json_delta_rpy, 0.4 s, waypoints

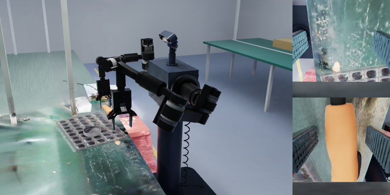R 340 -549 23, -1 21 -98, -100 -3 1, 62. L 399 173 187, 0 -1 -100, 100 1 0, 81. Base. Camera 747 1532 862, -31 -89 -34, -94 33 0

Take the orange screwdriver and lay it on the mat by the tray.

{"right": {"position": {"x": 0.0, "y": 0.0, "z": 15.0}, "rotation": {"roll": -0.2, "pitch": 0.1, "yaw": 0.1}, "grip": 0.75}, "left": {"position": {"x": -0.2, "y": 0.6, "z": 0.3}, "rotation": {"roll": -0.1, "pitch": 0.4, "yaw": -0.2}, "grip": 1.00}}
